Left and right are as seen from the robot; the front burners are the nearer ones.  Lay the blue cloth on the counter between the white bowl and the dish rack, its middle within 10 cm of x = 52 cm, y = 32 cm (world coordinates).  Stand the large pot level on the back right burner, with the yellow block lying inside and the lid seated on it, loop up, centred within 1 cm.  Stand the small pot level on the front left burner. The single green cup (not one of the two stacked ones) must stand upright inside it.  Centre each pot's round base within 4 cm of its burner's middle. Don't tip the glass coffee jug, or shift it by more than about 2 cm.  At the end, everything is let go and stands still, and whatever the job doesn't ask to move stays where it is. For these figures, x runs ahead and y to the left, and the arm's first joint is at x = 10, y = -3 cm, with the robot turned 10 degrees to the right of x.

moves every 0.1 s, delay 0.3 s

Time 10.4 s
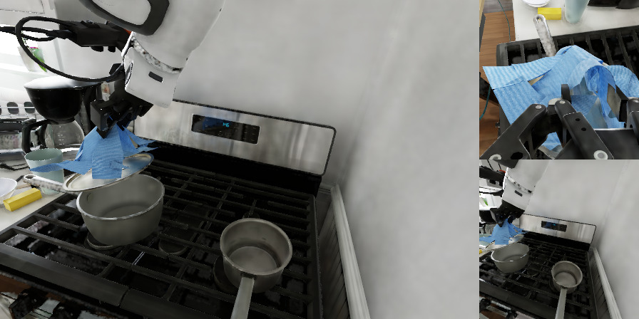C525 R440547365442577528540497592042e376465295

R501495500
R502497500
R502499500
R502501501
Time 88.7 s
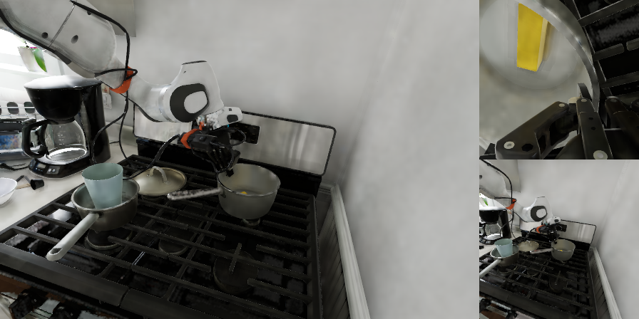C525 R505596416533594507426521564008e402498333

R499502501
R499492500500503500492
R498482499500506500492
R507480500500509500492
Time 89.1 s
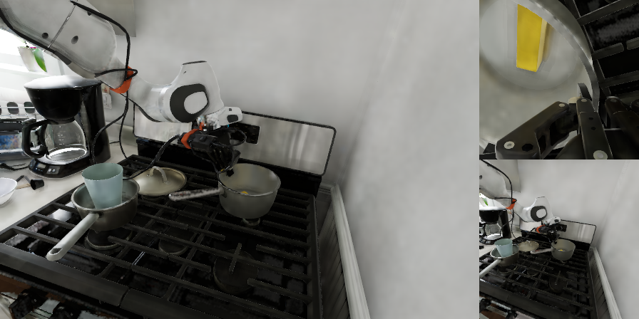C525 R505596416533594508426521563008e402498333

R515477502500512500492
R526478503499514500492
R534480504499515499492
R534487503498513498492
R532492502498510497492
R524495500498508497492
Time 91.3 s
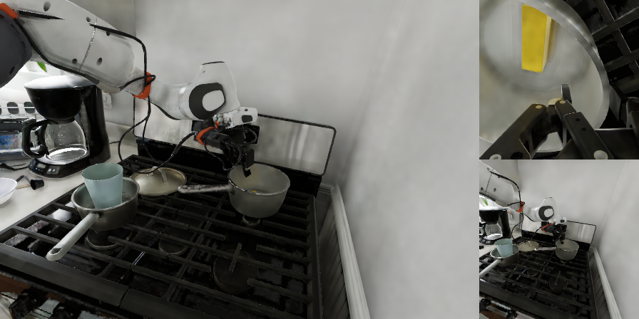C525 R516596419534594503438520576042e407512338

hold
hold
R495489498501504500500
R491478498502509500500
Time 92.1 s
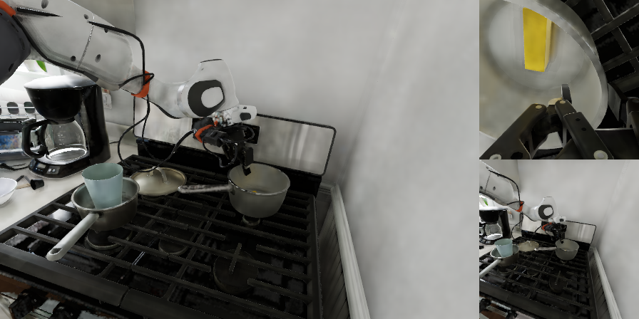C525 R516593419535594501443521579042e406510338

R421483495505529501500
R416494493506529501500
R415501492506530501500
R416502491506530501500
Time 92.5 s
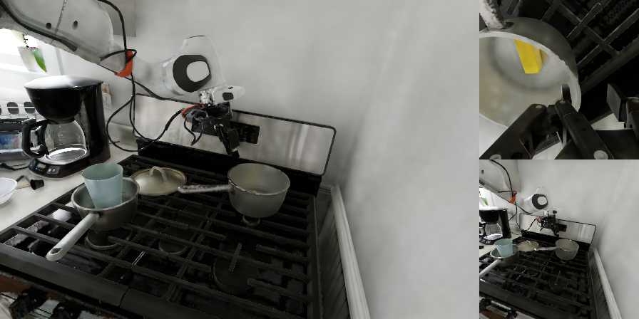C525 R504581422537593497465517592042e397501339

R417505491506530501500
R418506492506529500500
R419511492506529500500
R420514493507529500500
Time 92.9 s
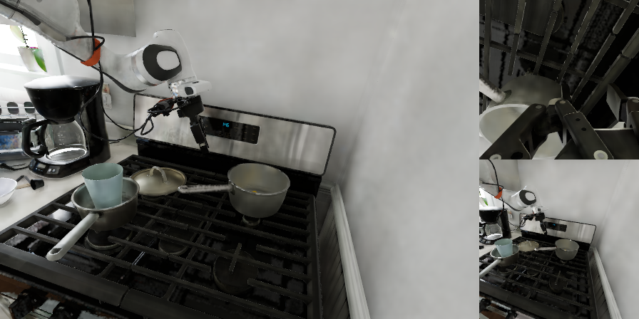C525 R481581424536593490495512599042e384491339

R424518494507528500500
R429520494506527500500
R443517493505522500500
R455514494504518501500
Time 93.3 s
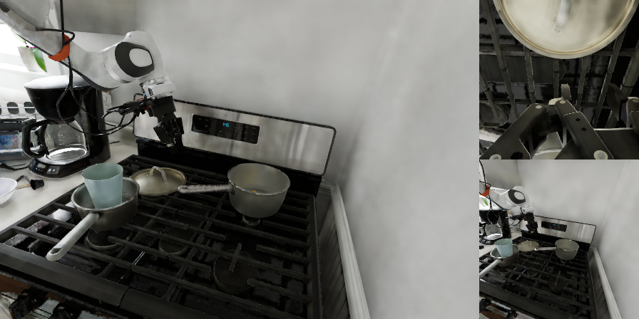C525 R458584424534593485526506596042e374485338

R473507493503511501500
R485501494502506502500
R491497494502502502500
R493496495
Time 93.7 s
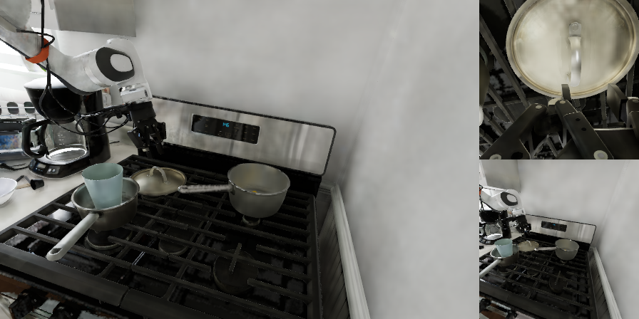C525 R442590425532593482547501588042e368484339

R492497496
R491497497
R491498498
R493499500
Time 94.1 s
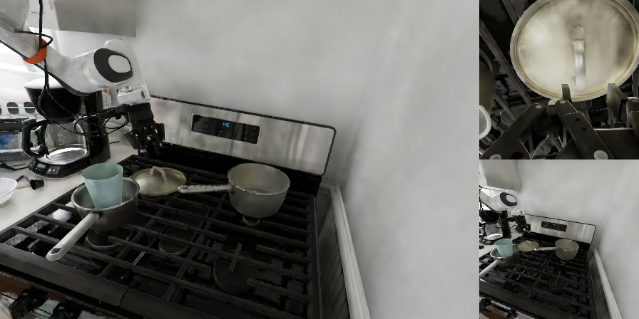C525 R442591424532593481550500586042e368483338

R495500501
R497502502
R499502503
R500502503
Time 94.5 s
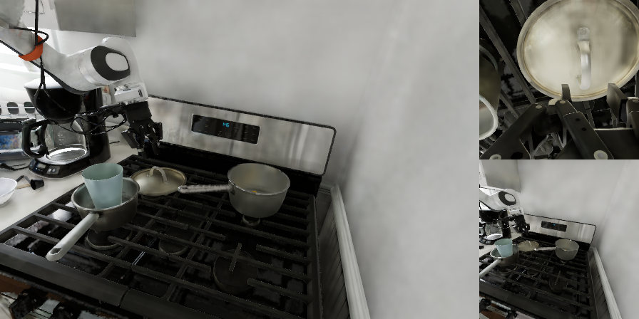C525 R440590422531593481550501586042e367482337

R501502503
R502501502
R502501501
R502501501
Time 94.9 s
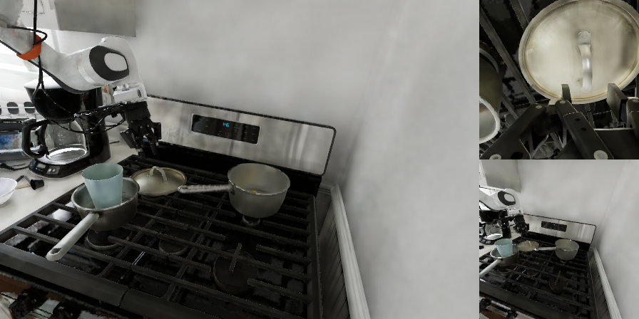C525 R439590423530594482550500586042e367481336

R502501501
R502501501
R502501501
hold
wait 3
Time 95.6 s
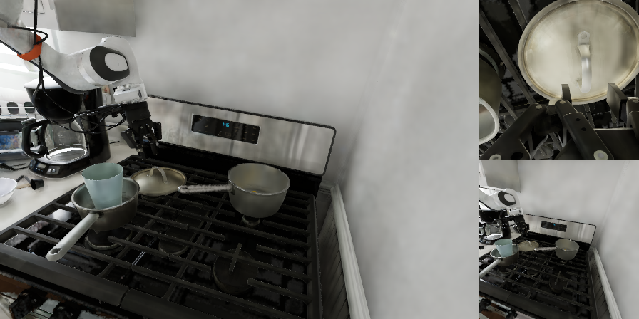C525 R439590423530594483551500586042e367481336

hold
R507509502500497500500
R512518502500494500500
R515526501500495500500
R516530498
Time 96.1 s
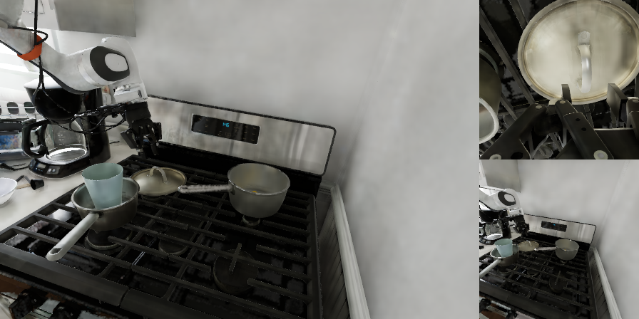C525 R439590423530594483550500587042e368482337

R512528497
R508523498
R505516499
R503511500
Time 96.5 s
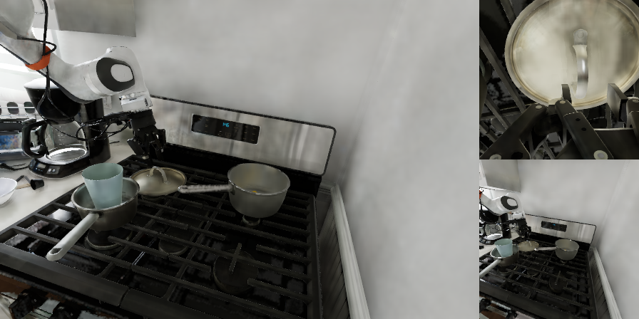C525 R444597423530594484546500589042e369484339

R502507500
R502505500
R501504500
R501503500
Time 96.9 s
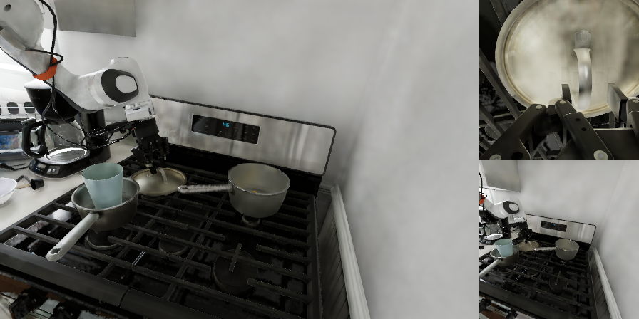C525 R446603422531594484546500589042e371487341

R500502500500500500460
R500501500500500500460
R500501501500500500461
R500500501500500500470
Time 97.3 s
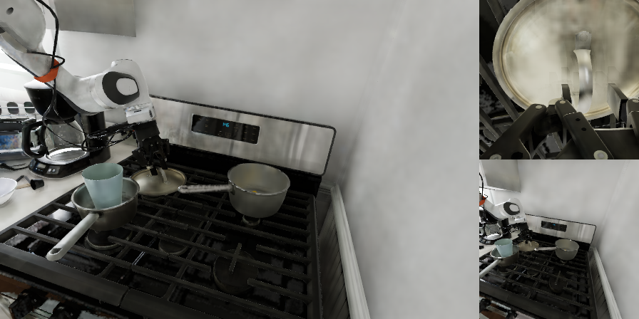C525 R446604422531594484546500589041e371487342

R500500501500500500479
R500499505501500500488
R499499505501500500488
R499499505501500500488
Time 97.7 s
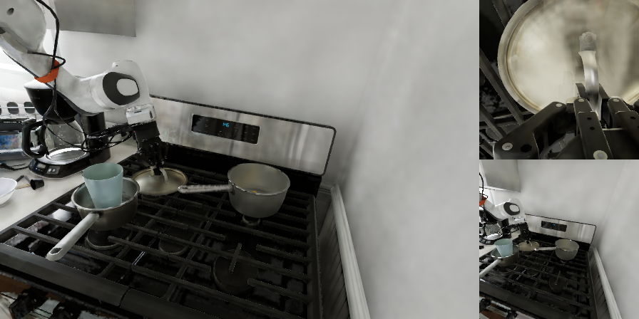C525 R446605421530594483546501589012e371487342

R499499505
R500499505
R500499505
R500499505
R500488504501496499490
R501476504501492499490
R505456503501485499490
R510438500501479499490
R517425492500476499490
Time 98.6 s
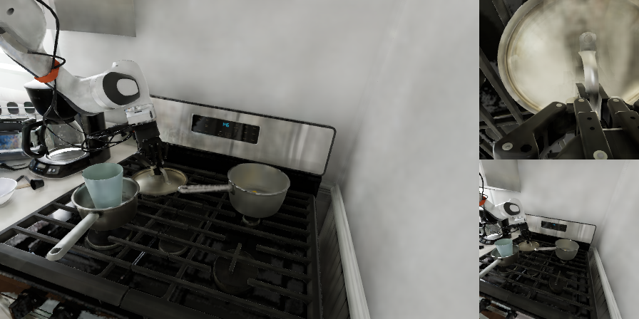C525 R446604421530594483545502589012e371487341

R524420482499475499490
R532429476498474499490
R537441471497473499490
R538460471496471499490
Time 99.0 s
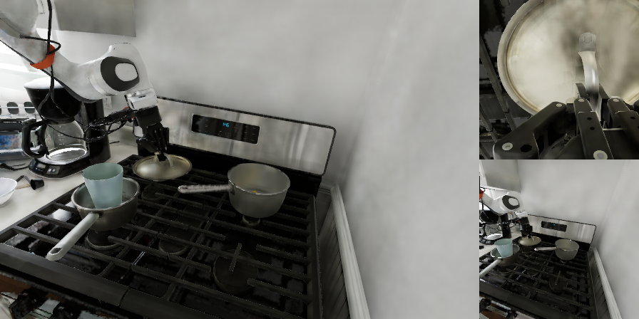C525 R450590427533594493526498596012e372483337

R539475473496470499490
R538488476497469500490
R537495478497469501490
R538497480498468501490
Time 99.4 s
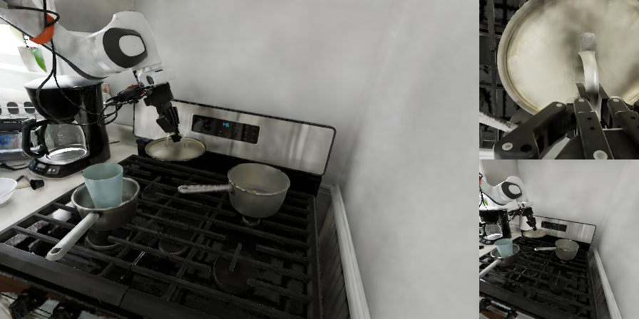C525 R463572423535594503499498600012e375477328

R539497481498468500490
R538497484498470500490
R537497487498471500490
R530498491498477500490
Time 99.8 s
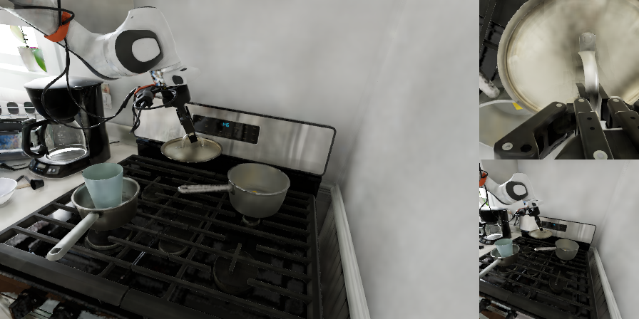C525 R476570419532594513467499594012e381477324

R523498495498481499490
R513499498498488499490
R505500500498493500490
R500500500498497500490
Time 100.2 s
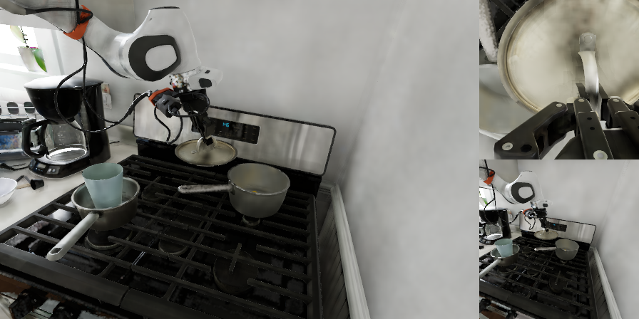C525 R487569415528594521443499582012e386478322

R499500498
R499500496
R499500495
R499500495
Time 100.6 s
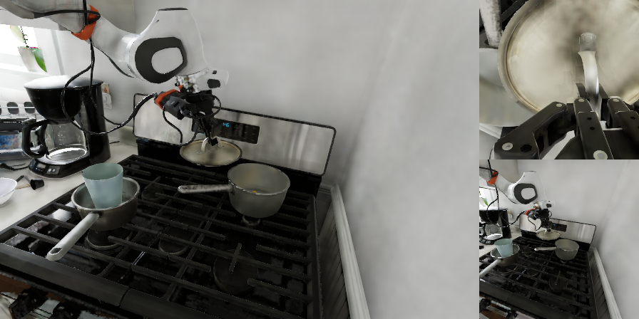C525 R490569416527594523437499577012e389479322

R499500495
R499500495
R500499495
R500499496
R500498497
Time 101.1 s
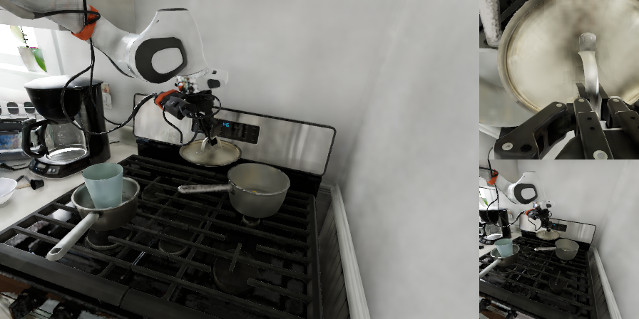C525 R489570416527594523436500577012e389479322

R500498499
R499499499
hold
hold
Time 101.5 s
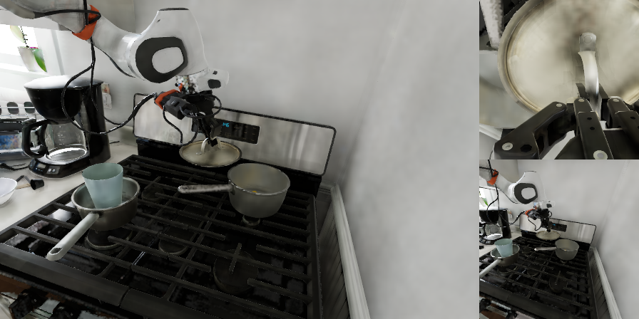C525 R490570415526594522436500577012e389479322

hold
hold
hold
hold
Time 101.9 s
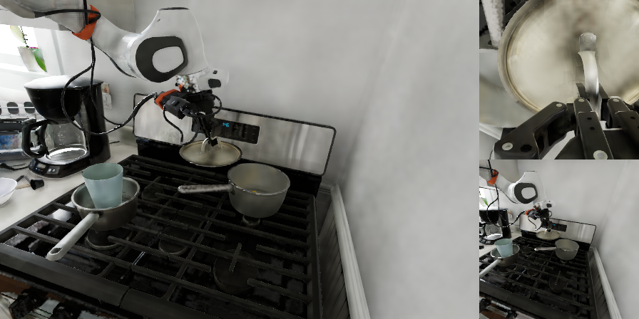C525 R490569415527594521436501577012e389479322

hold
R509500496
R519501493500502501490
R537502488500503501490
R553504487501504502490
R565507487501503502490
R572510489501503502490
R573512492502503502490
